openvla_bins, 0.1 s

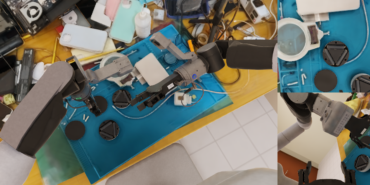R -1 31 664, -82 54 -19, -29 -11 95, 69. L -151 28 786, 2 24 97, 49 84 -22, 70. Camera 810, 0 -32 -95

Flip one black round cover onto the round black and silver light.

128 128 128 128 128 128 254 129 128 130 127 128 132 255
